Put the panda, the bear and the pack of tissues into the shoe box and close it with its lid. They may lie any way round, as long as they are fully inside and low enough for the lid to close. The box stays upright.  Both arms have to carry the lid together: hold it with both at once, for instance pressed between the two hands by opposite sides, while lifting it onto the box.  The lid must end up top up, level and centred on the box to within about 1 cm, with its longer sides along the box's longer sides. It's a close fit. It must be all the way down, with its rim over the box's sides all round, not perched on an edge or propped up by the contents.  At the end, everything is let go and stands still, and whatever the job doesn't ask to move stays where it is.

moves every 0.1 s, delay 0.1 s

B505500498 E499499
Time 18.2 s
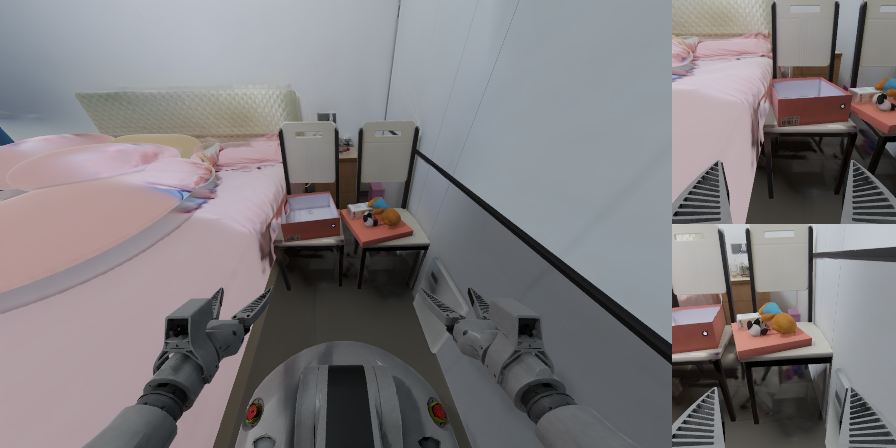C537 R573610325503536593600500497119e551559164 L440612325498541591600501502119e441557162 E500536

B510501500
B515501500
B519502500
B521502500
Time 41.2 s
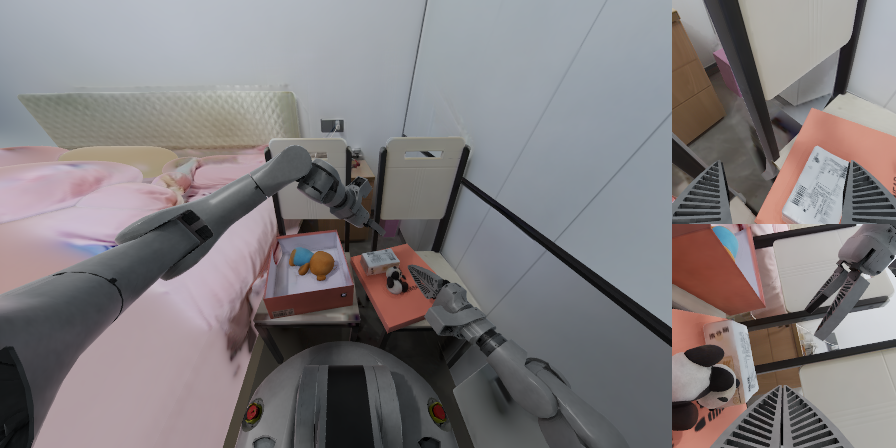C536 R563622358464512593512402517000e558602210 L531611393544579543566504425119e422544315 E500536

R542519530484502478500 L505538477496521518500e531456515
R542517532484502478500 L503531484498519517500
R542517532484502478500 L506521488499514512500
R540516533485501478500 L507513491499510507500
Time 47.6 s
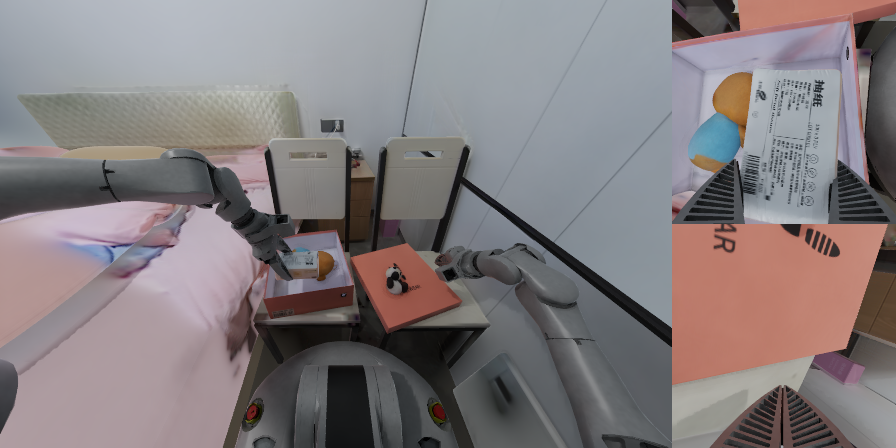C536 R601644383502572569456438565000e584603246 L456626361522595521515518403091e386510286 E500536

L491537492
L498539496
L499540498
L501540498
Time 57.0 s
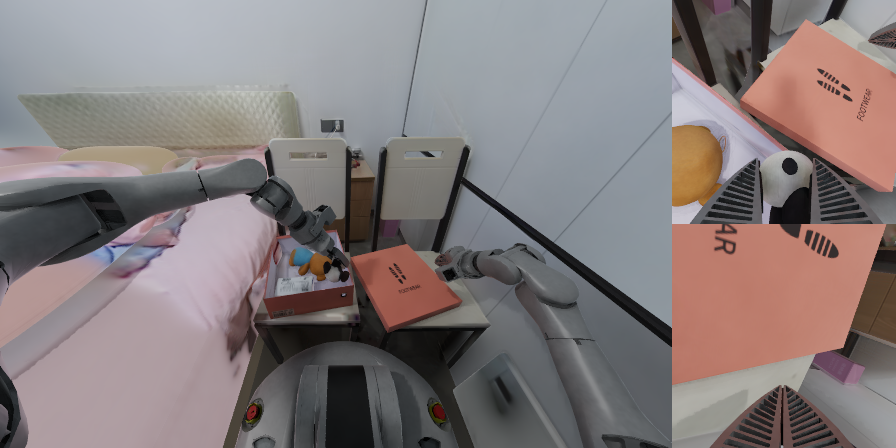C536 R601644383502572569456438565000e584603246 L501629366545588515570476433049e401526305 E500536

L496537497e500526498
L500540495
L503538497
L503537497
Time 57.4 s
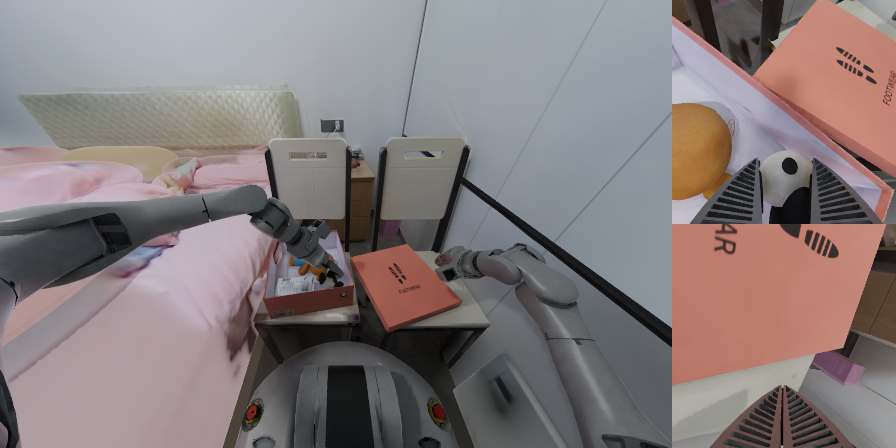C536 R601644383502572569456438565000e584603246 L498644366544588515570476433049e400534304 E500536

L503530498
L503524498
L502514499
L502507499
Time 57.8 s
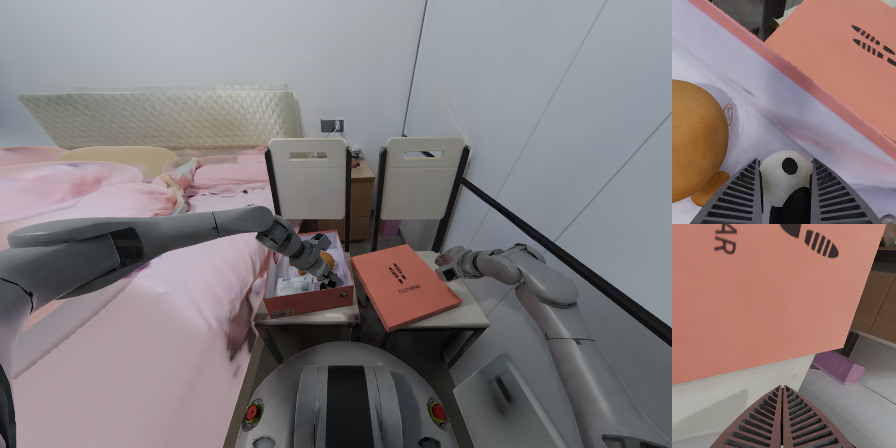C536 R601644383502572569456438565000e584603246 L499656365544588515570476433049e403540305 E500536

L502502500500501500517
L502500500500501500517
L501499500500500499515e499505498
Le498504498
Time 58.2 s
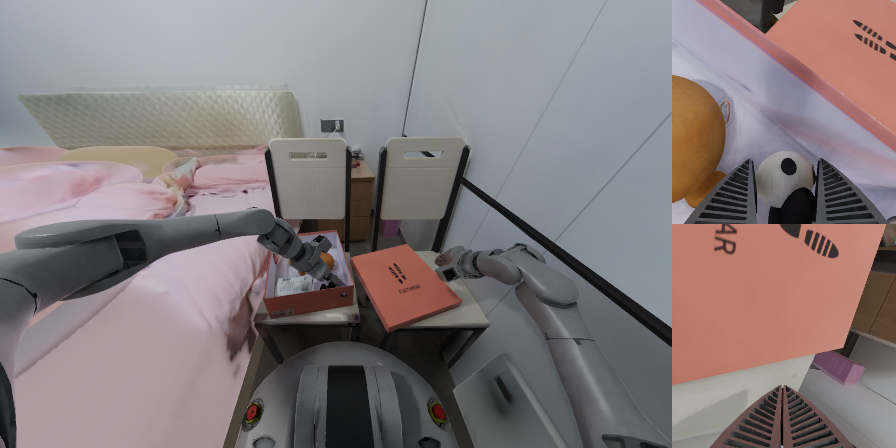C536 R601644383502572569456438565000e584603246 L499657366545588515570476433063e403541305 E500536

L500501497
L501499498
L502497501
L501498501
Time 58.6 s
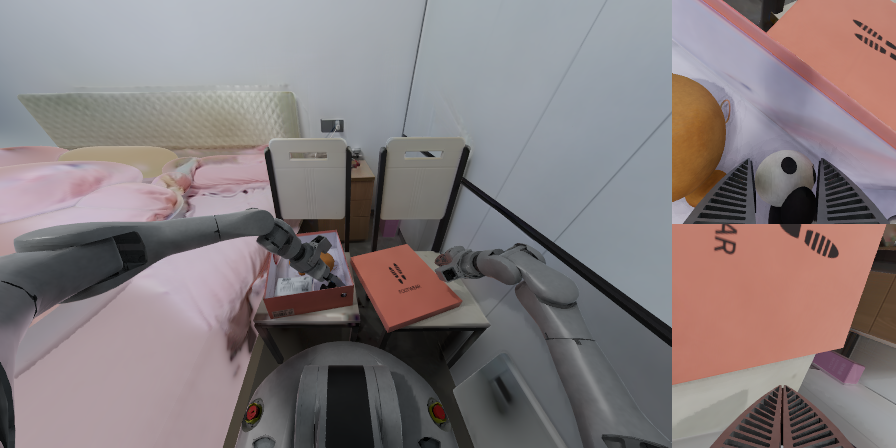C536 R601644383502572569456438565000e584603246 L499658365545588514570475433065e403542305 E500536

hold
hold
hold
L500493500
R501500500 L500485500
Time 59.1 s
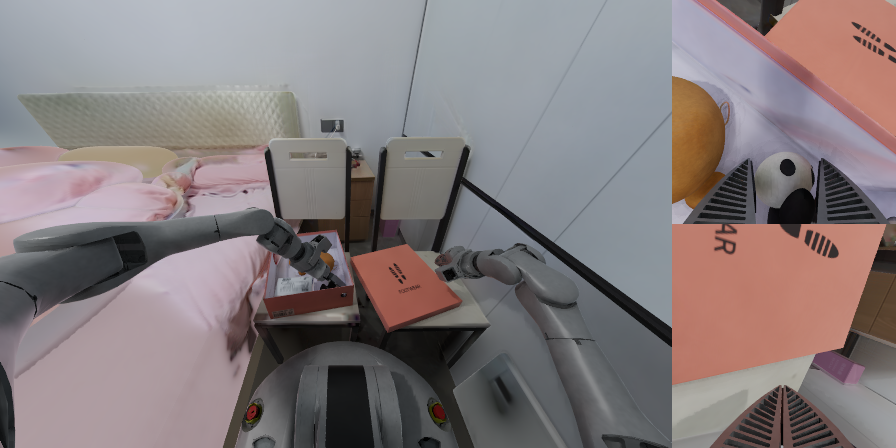C536 R601644383502572569456438565000e584603246 L499657365545588514570475433065e403541305 E500536

R502500501 L500469502
R503500502 L499457503
R502500503501499500500 L499451504
R501500503e508497499 L499451503
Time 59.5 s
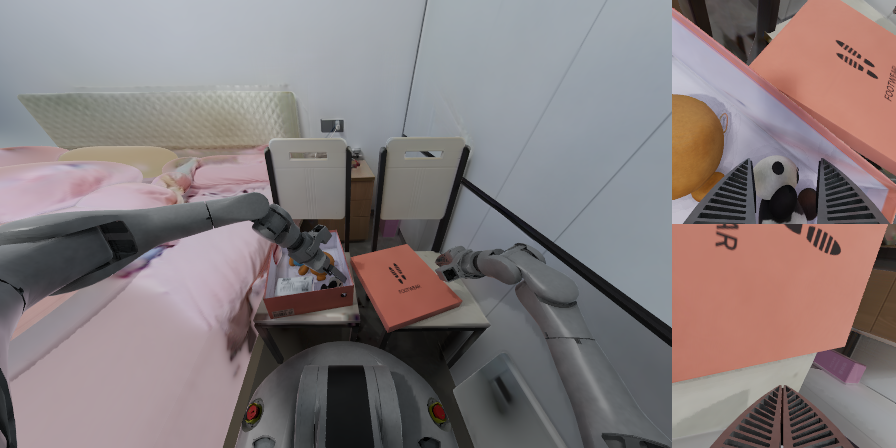C536 R602644384502572569456438565000e585603246 L500644364546588513570474433065e401536304 E500536

R502501501e508497498 L515458499502506501460
R501504499 L530465496504512502460e516489514
R499506498 L549479491505518501460e529496523
R498506498 L558495487505521501480
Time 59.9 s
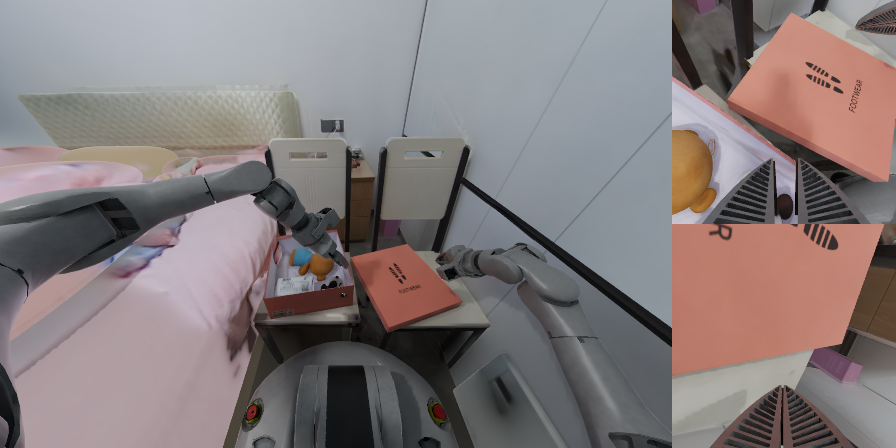C536 R603644385501571570456438564000e587603246 L508629363546588511562477425013e405530307 E500536

R499506498 L549509487502520507495
R500505498 L537518490501519513500
R500505498 L520526496500515520500
R500506498 L508531499499512524500e595471517
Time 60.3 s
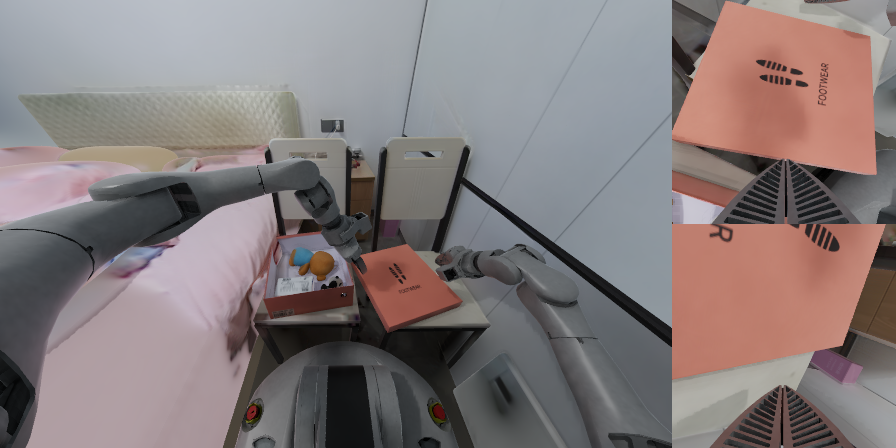C536 R602644385501571570456437564000e587603246 L523635359535594501542485411000e427527318 E500536

R499506498 L503532501499511525500e604472504
R499506498e505498496 L504525508501511523500
R499505498e506498496 L506516504500508516500
R501504497 L508508501501505509500
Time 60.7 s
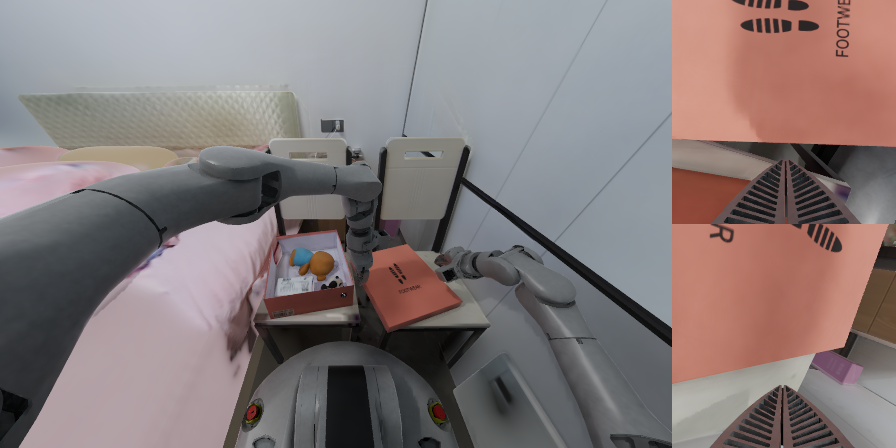C536 R602645385501571570456438564000e587602245 L521649358502600495532495406000e464520319 E500536

R499504497 L506503503501503504500
R499504498 L504500502e512497495
R499503498 L502499504
R498502498 L502498503
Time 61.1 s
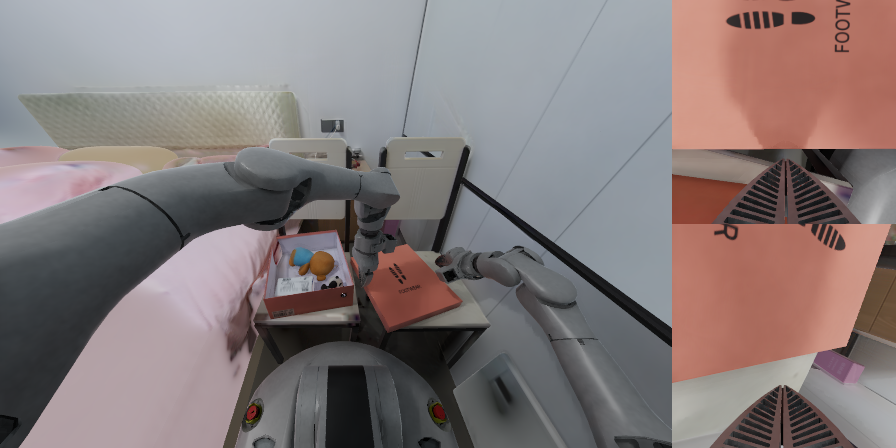C536 R603646385501571570456438564000e588602245 L523651358495600495530497405000e477521315 E500536

R498502499 L501499503
L501500502
hold
hold
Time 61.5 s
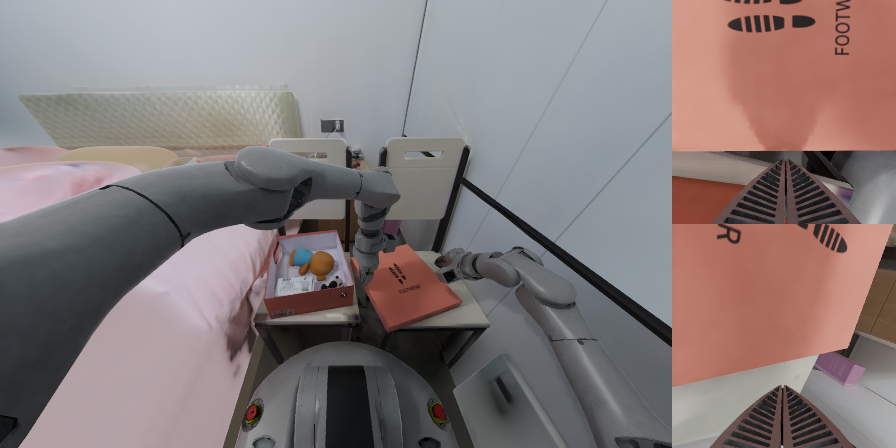C536 R602646384501572570456438565000e588602244 L523650359495600495529497404000e477521315 E500536

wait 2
R500504500 L500502501
R500508499 L500505501
R501517498 L500511499501500499500
R500523498 L499515498
R500520498 L499513497e502505500
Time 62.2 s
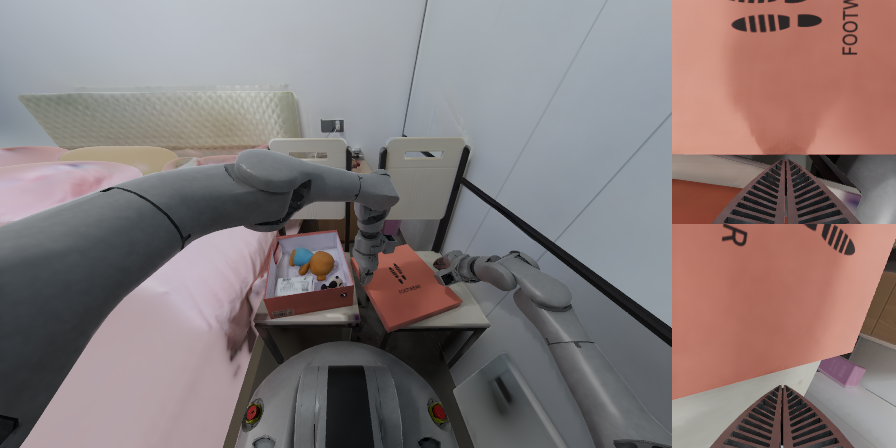C536 R602650384501571570455437564000e587603243 L523653360496600497529499404000e477522315 E500536

R501514498 L499510498e505502498
R499507498 L503503502
R497503497 L505500503
R495501498 L506500502
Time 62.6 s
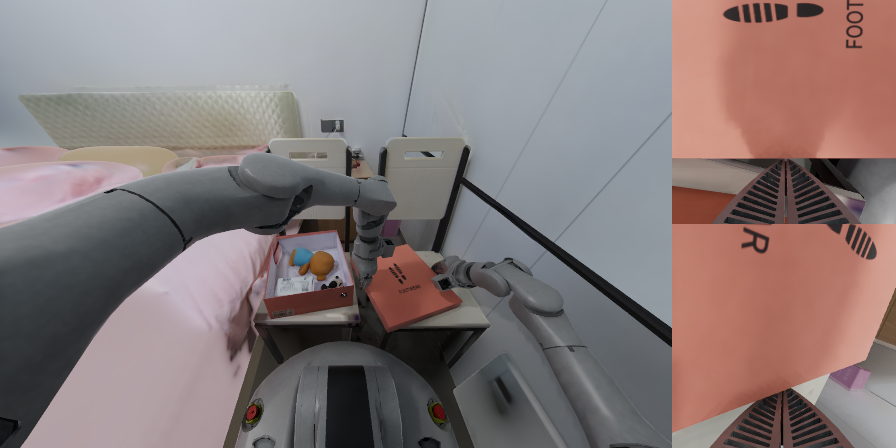C536 R601655384501571570456437564000e586603242 L523656359496600497529498404000e478523315 E500536

R495501498 L505500502
R493501496500500502500 L501500501
R491501495502500504500 L499500501500502500500
R489502493504500507500 L496499502500504500500
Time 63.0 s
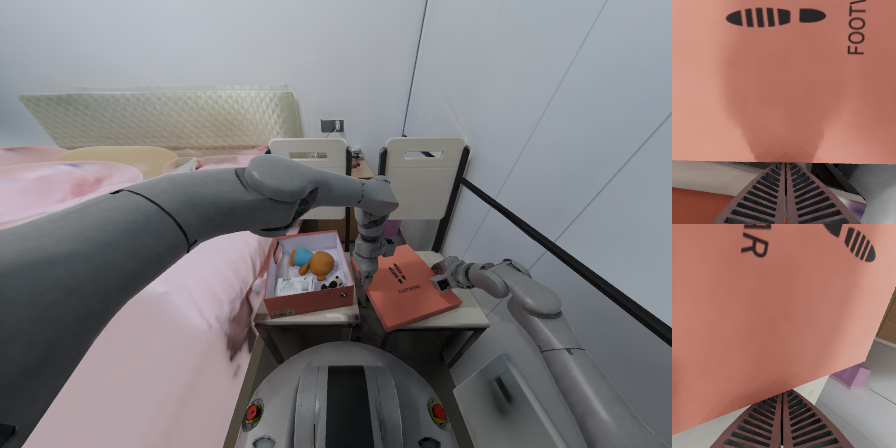C536 R600655383501571571457437564000e585603241 L523656360495600497529498404000e480523314 E500536

R489503491504501509500 L495497504500505500500
R488504489505501510500 L493497505500505499500
R488504488506501510500 L493498505500505499500
R488506487505502510500 L493499504500505499500
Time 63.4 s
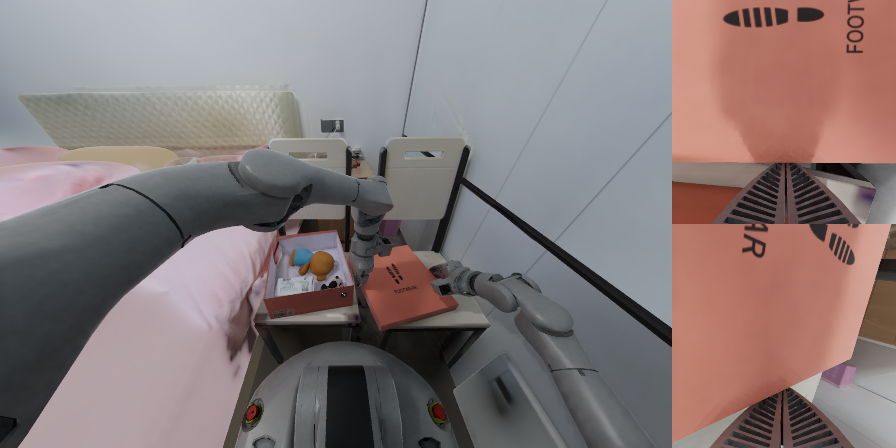C536 R597654381494564577466427559000e583604235 L519656362494600497524498403000e477522315 E500536

R489506488505502510500 L494499504500504499500
R490505490504502508500 L496498504500504499500
R491505491503501506500 L498498503500504499500
R493505494501500504500e499499491 L501499502
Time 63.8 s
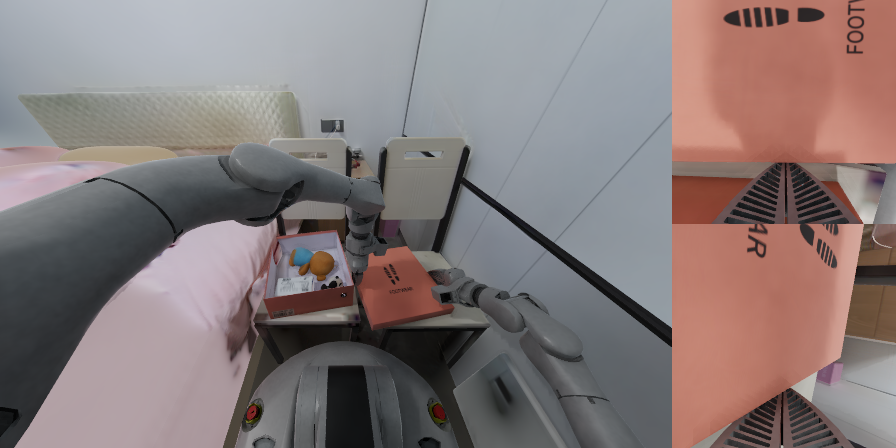C536 R594655378490557582477419554000e579604228 L515656363494600497519498402000e475521316 E500536

R496504496 L503499501
R496504497 L504499500
R496504497 L504499500
R496504498 L504499500
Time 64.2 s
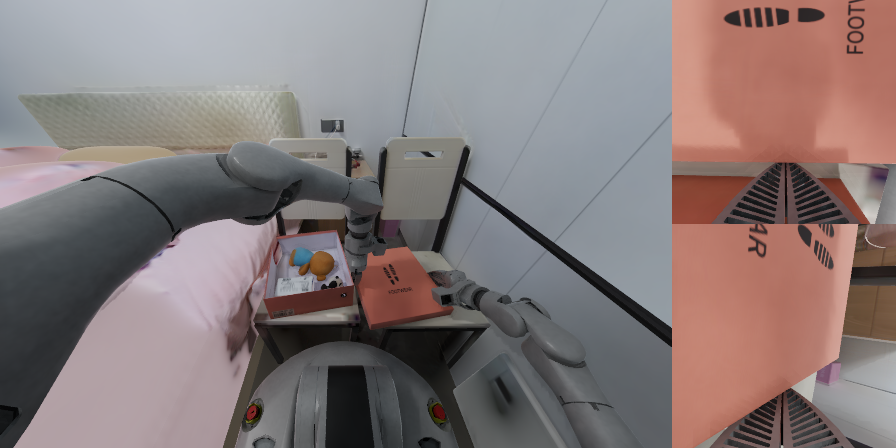C536 R594655377489556582480418553000e579604227 L515656364494600497518498402000e474520316 E500536

R496504498 L504499500
R496504498 L504499500
R496503498 L504499500
R496503498 L504499500
R495503498 L505499500
R495503498 L505499500
R494503498 L504499500
R494503498 L504500499
R491496497 L507493500
R490489497 L508486500
R490473498 L507471500
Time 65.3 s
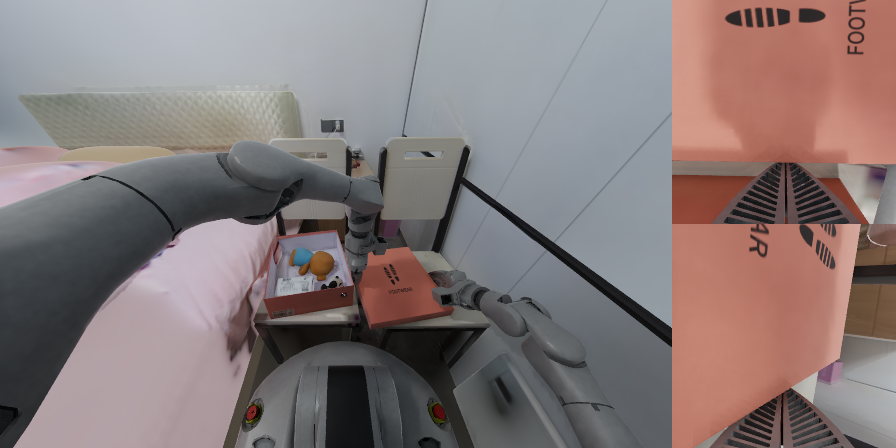C536 R594654376490557582479418554000e579604226 L515654364494600497518498402000e474519316 E500536

R492460499 L509459497
R492454500 L509453497
R492454500 L508452498
R493453500 L508452498
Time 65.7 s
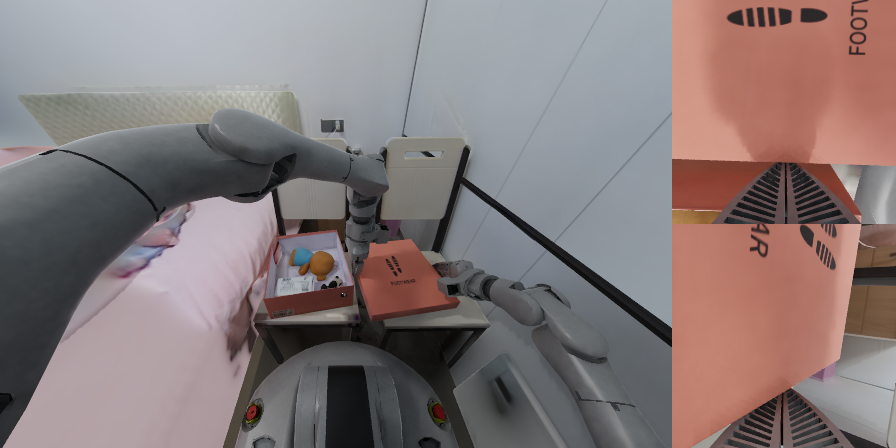C536 R594640375490557581480419555000e581604226 L515640363493600497517499402000e472509315 E500536

R493451501 L507452499
R480455503502497500500e509498506 L495457499
R468460504502497501500e506499506 L483462499
R459477503501496501500 L474478499
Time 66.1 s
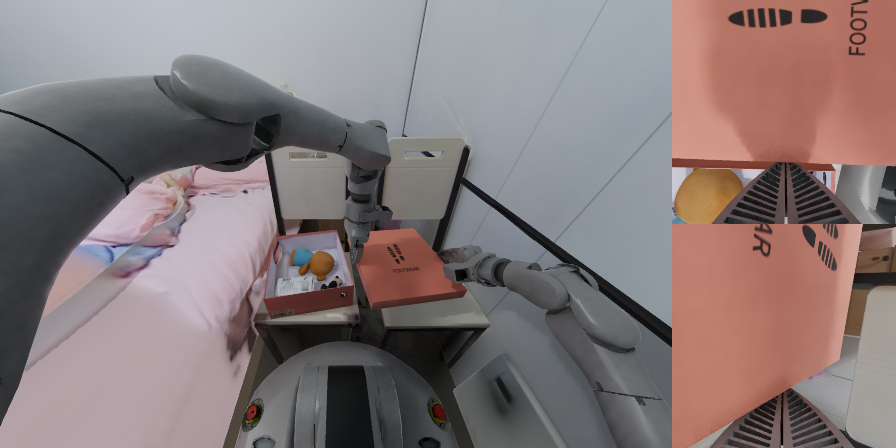C536 R591624375490557581480419554000e584603228 L512623363493600498517499401000e467498314 E500536

R456489503501496501500 L471492500
R460495502501496502500 L474499500
R461495502501496502500 L475499501e475488498
R458497502501496502500e497501500 L473500501e474488497
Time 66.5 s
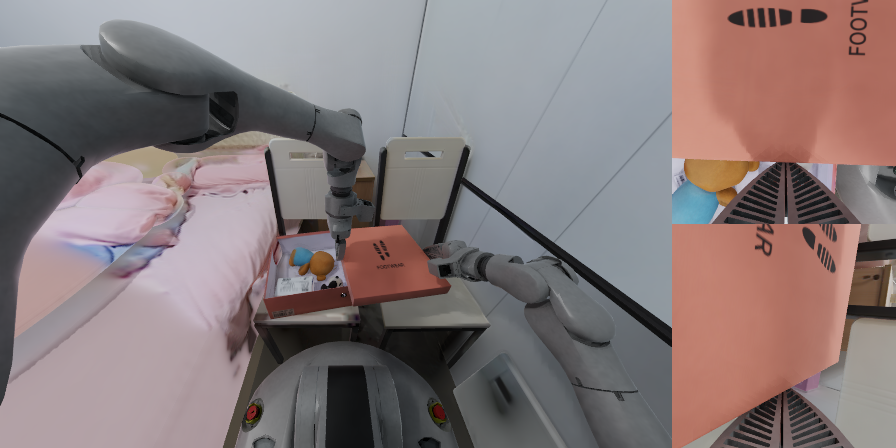C536 R577621375486557581479418554000e581604228 L498620363493600497518498402000e455493314 E500536

R462496503501496502500e499500500 L477497503
R462497502501496501500 L477498502501501497500
R459497502501496501500 L473499503501501497500
R461496502501496502500 L475500503
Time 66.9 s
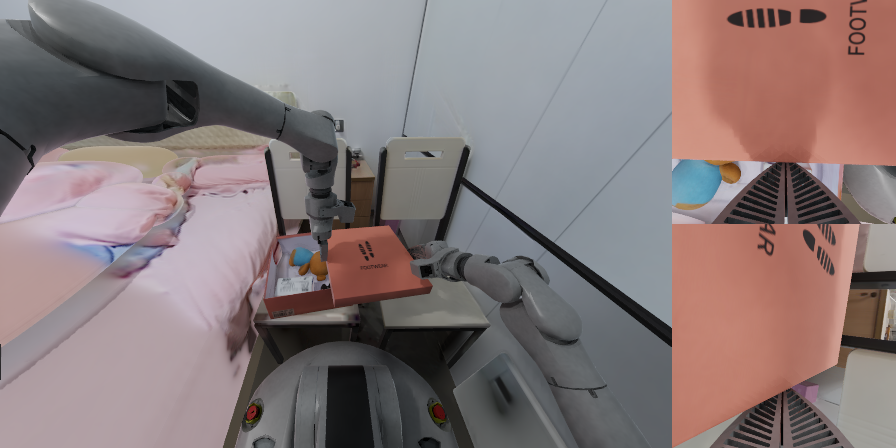C536 R564622376483557581478418553000e579605228 L485621363494600497518498402000e445489313 E500536

R461495502501496502500 L476499502
R458496502500496502500e496502506 L473499501
R461496502500497502500e498501506 L476499502
R463495502501497501500 L477499502
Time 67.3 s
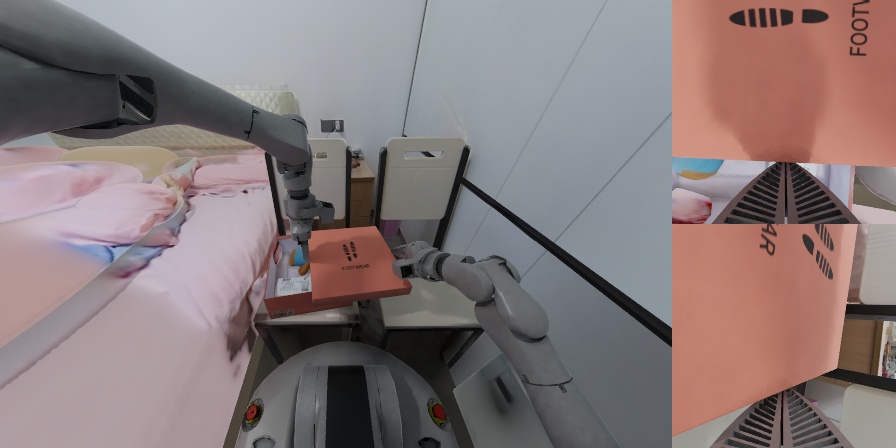C536 R548622377479557579479418553000e575606230 L469622364494600498518499402000e434488311 E500536

R460496502501496501500 L474499501
R462496502501496502500 L476499501
R462497502501497502500 L477499502e474503492
R460498502500497501500 L474500502e472504491
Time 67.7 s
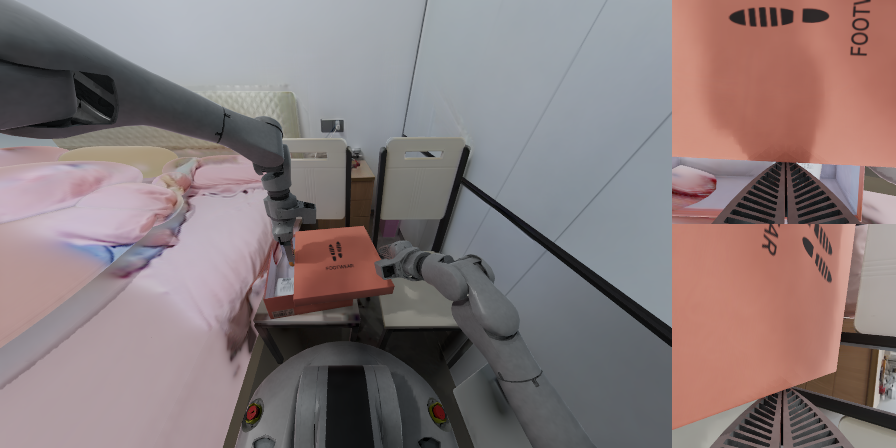C536 R536622377476556579478417552000e572606232 L457623365494600498518499402000e426488309 E500536

R462498502500496502500e492502510 L477501499
R463497504501496502500e493501511 L478501501500501497500
R465497505501497501500 L479500504500502497500
R468496506500497502500 L483499505
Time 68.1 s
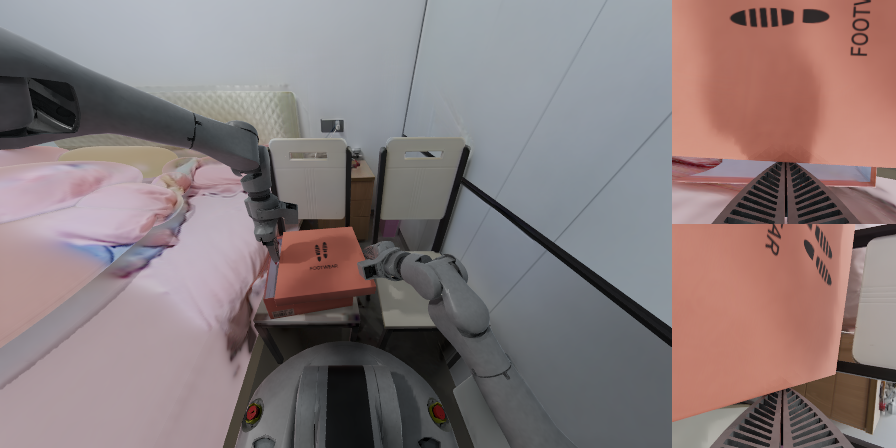C536 R523623378473556578477417551000e568607234 L444624366495600498518499402000e418489306 E500536

R478496504500497502500 L492498504
R482497506 L496498506
R482498507 L496499509
R483497508 L497500509
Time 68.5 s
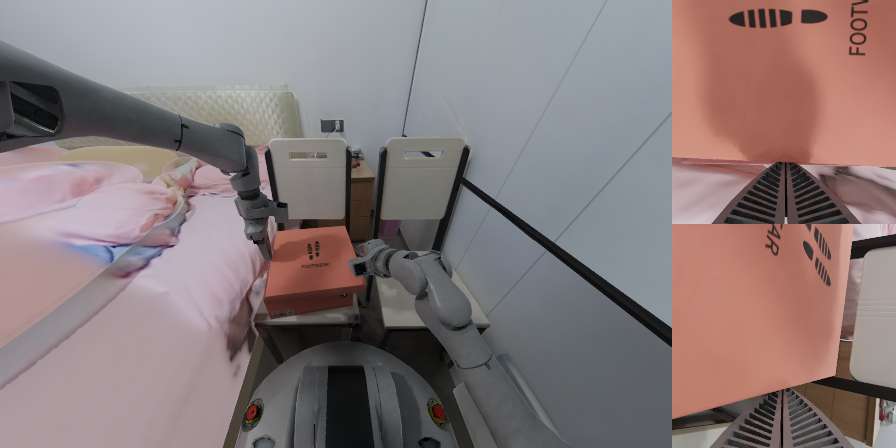C536 R516624380471556578477417552000e564608238 L437624369495600498518499402000e415490305 E500536

R484497507 L499501505
R486497506e501500510 L500501504
R488496504501497501500e504500508 L502500502
R489496503501497501500 L504500501
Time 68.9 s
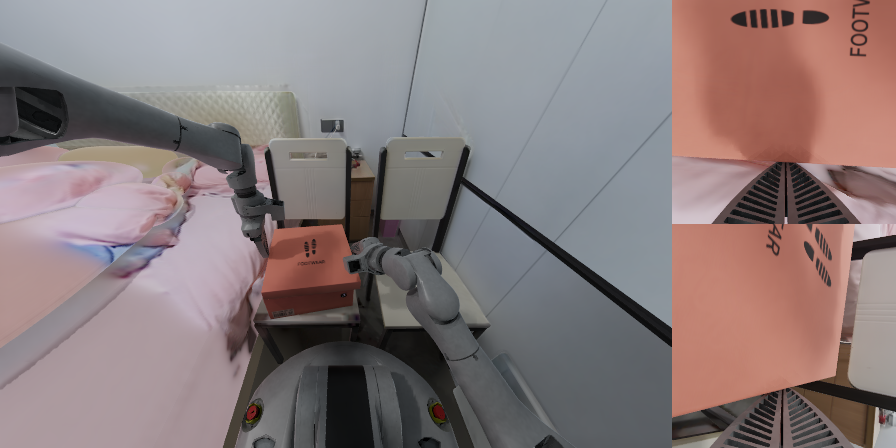C536 R514624383471556578477417551000e563608241 L435624371495600498518499402000e415491305 E500536

R489497503 L504501502
R488497503 L503501503
R487497503 L502501502
R488497502 L503500501
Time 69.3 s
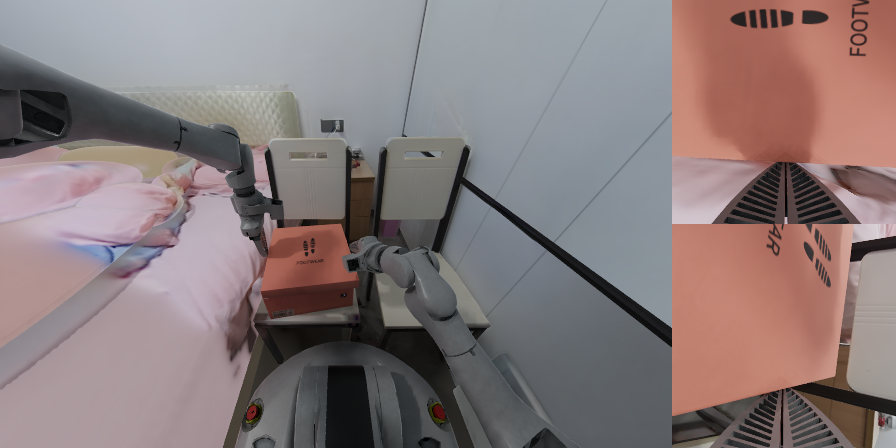C536 R513624384470556577477417551000e563608242 L434624372496600498518499402000e415491306 E500536

R490496501 L505500500
R491496500 L506500499
R491497499 L507500499
R491497499 L507500499
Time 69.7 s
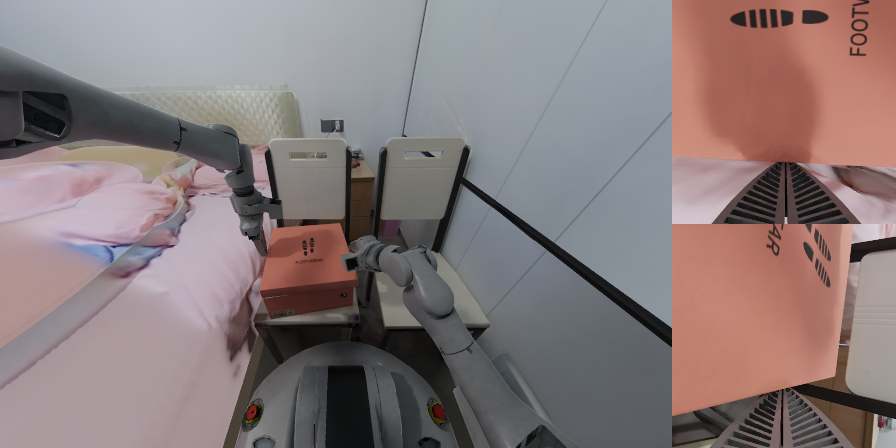C536 R512624385470556578477417551000e562608243 L433624373495600498518499402000e415491306 E500536

R491497499 L507500499
R491497499 L507500499
R491497499 L507500499
R492497499 L507500499
R492497499 L507500499
R492497499 L507500499
R492497499 L507500499
R492497499 L507500499
R491499501502497502500 L508500497502500500500
R491501502504496503500 L508500496505499501500
R493508499504496503500 L509499495504499501500
R494512496503497504500 L510498498503501502500
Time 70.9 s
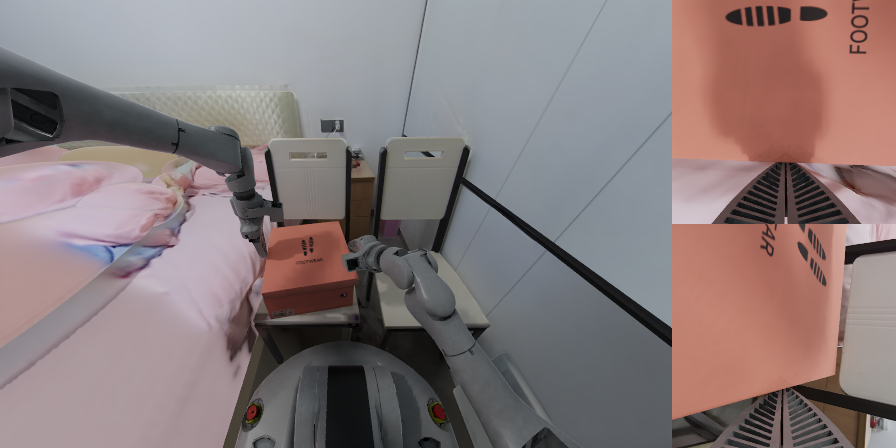C536 R511624386468551579479414547000e564608242 L433625372493600502519503402000e414491305 E500536

R494509495501498502500 L509498500
R493505495 L508498501
R490501499 L505498503
R488500501 L504498504
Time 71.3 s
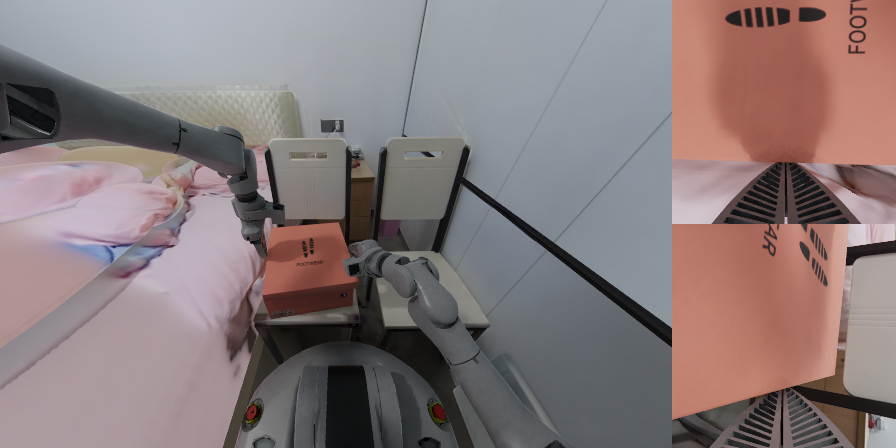C536 R511627386466550580480413545000e564608239 L433625372490599504519506402000e414490305 E500536

R486498502 L502498504
R485497502 L500499504
R487498501499498501500 L502500503
R489499501 L504501502499501498500
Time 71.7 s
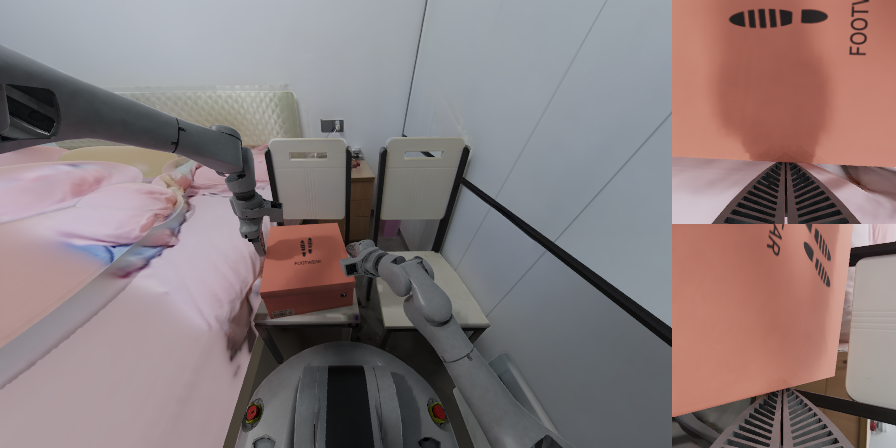C536 R510627387467550580480413546000e563608240 L431625374490599504519506402000e414490305 E500536

R489500500498498501500 L505503501497501499500
R489502499497498501500 L505504500496501500500
R490503499498498501500 L506505500497501499500
R491503499 L506505500
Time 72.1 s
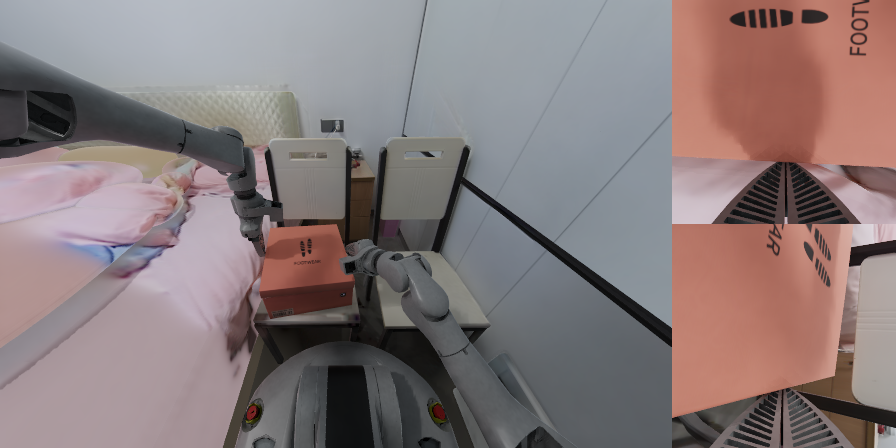C536 R509629387467552578480415549000e562608242 L430626374490600501520502402000e416491306 E500536

R491502499 L507505500
R491502498499498501500 L507505500
R491502498 L506504501
R491501499 L507503501499501499500
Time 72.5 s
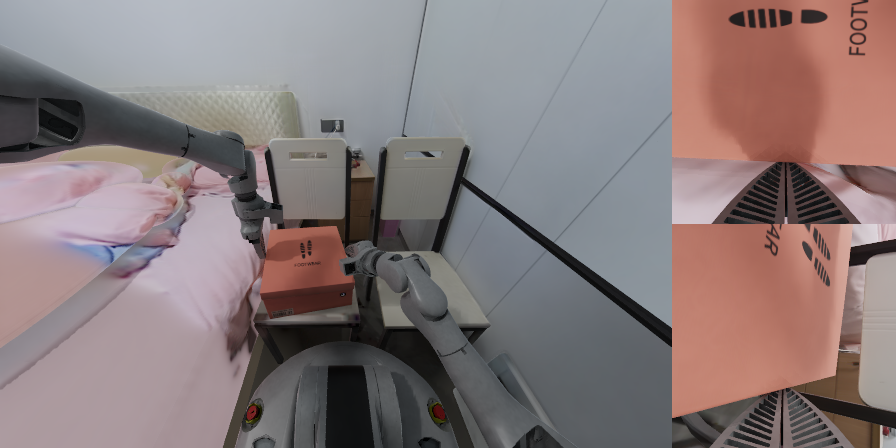C536 R509631387466553578480415550000e562608242 L430628374491600499520501402000e417493307 E500536

R491501499 L507502501
R491499499 L507501501
R491498498 L507500500
R491497498 L507499500
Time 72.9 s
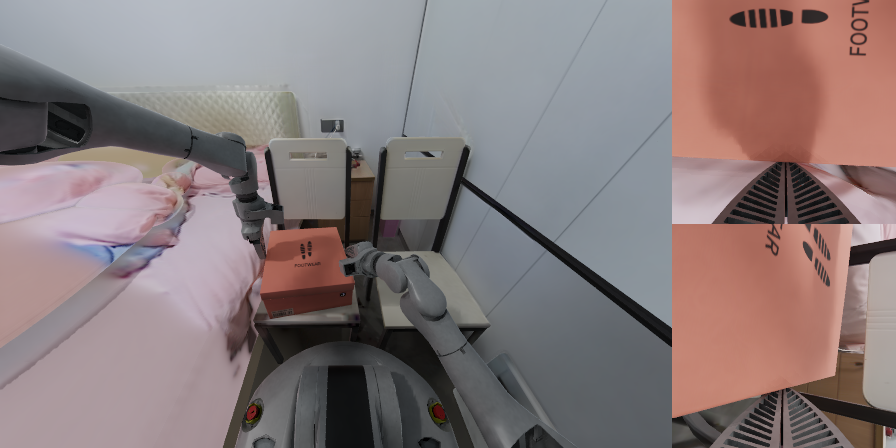C536 R509632388466554577480416550000e562608242 L430629374490600499520501402000e417494308 E500536

R491497498 L507499500
R491497498 L507499500
R491497498 L507499500
R491497498 L507499500
R491497498 L507499500
R494497499 L503499500
R497497499 L500498499
R497497499 L498497499
R498497500 L497497499
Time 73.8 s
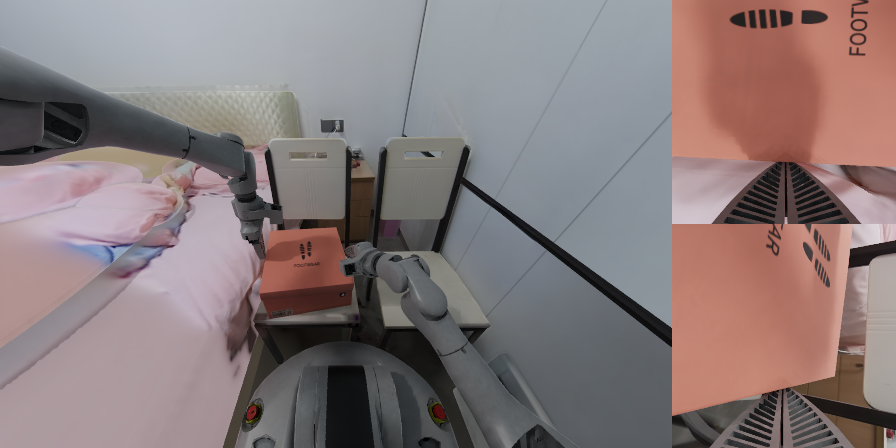C536 R508632387465554577480416550000e563608242 L430629374491600499519501402000e417493308 E500536

R500497501 L497494499
R502497502 L498490499
R511495500 L498481498
R520493499 L498473497
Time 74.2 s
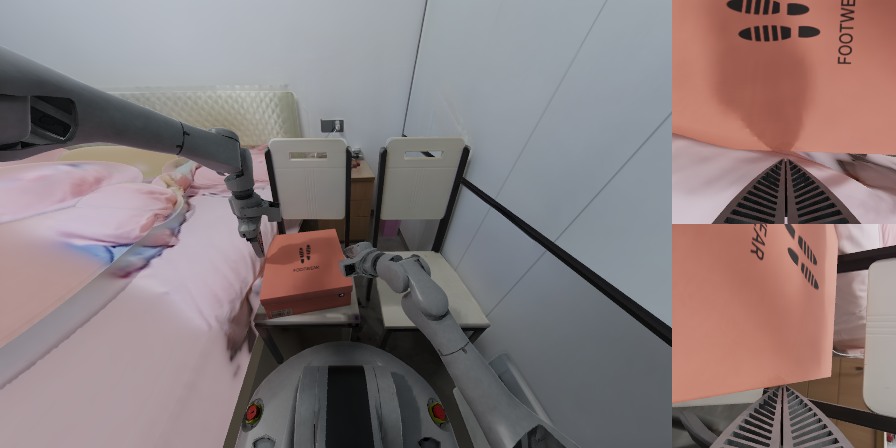C536 R508632387464553577480415550000e564607242 L429626373492600499519500402000e416491306 E500536

R527492494500500500540 L498469496501500501540
R531491491500500499540 L497469494501500501540
R526493492500500499540 L497476493500500501540
R519495493500499499535 L497483495500500500534
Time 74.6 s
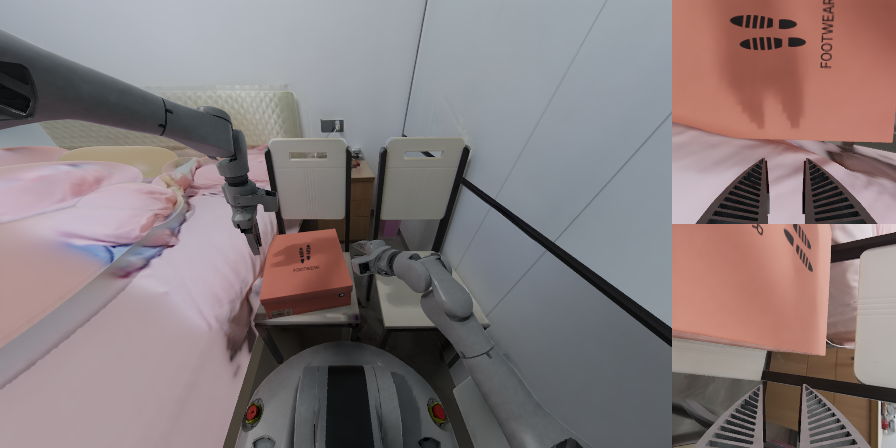C536 R518628385464553577481415549040e569607240 L429614371492600499518500402041e414485302 E500536

R511498496500499499525 L497492497500500500524
R505500499500500499510 L498497499500500501509
R503499500 L498500499
R503499500 L498500499
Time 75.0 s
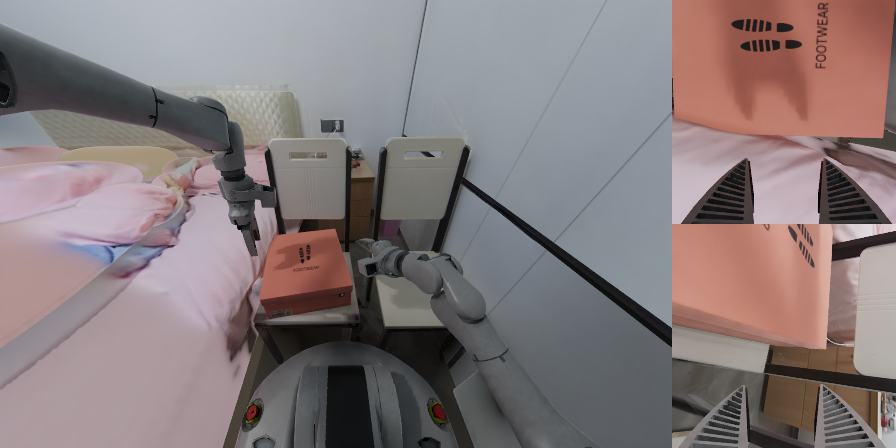C536 R522627383464553577480415549068e572607239 L429611370492600499518501402069e413483300 E500536

R503499501 L498500499
R503499501 L498500499
R503499501
R502499501
hold
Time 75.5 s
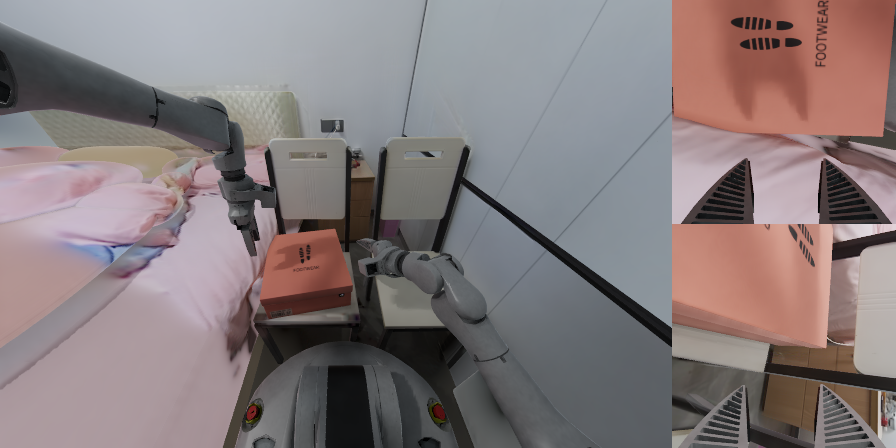C536 R522627383464553577480415550068e572607239 L429611370491600499519501402069e414483300 E500536

hold
hold
hold
hold
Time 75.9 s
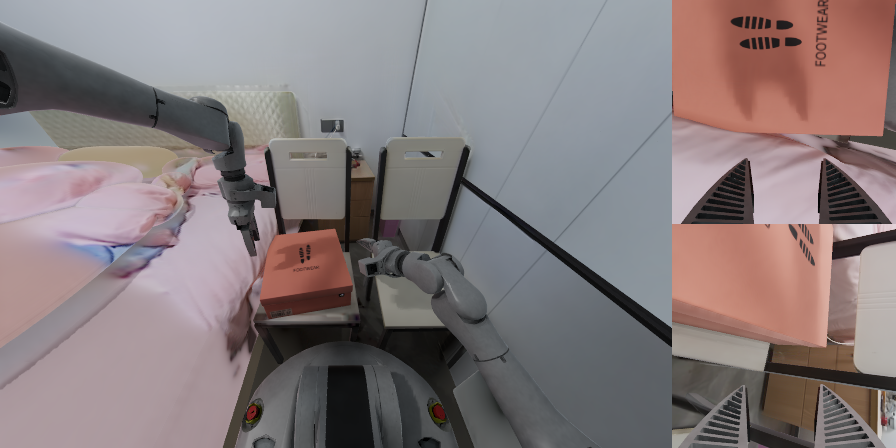C536 R522627383464553577480415549068e572607239 L428611370491600499519501402069e414483300 E500536

hold
hold
hold
hold
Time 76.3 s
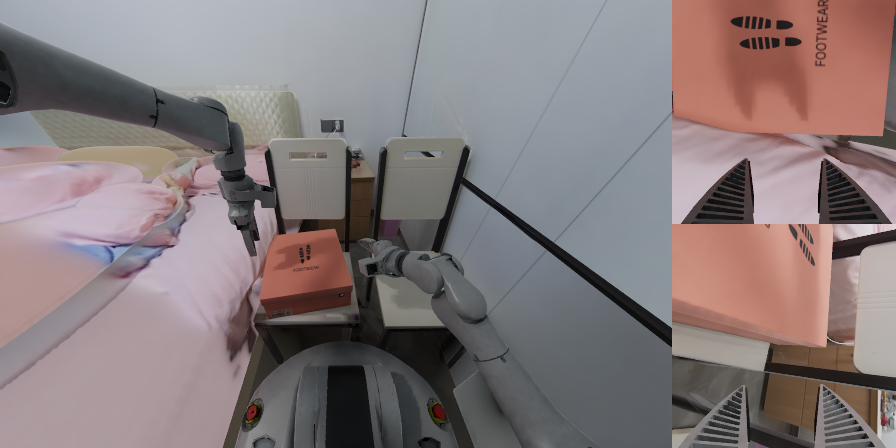C536 R522627383464553577480415549068e572607239 L428611370491600499519501402069e414483300 E500536

hold
hold
hold
hold
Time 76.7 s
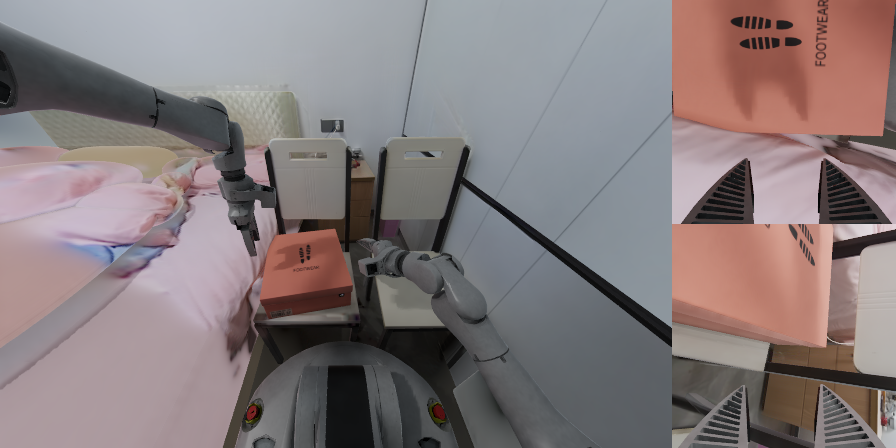C536 R522627383464553577480415549068e572607239 L428611370491600499519501402069e414483300 E500536

done
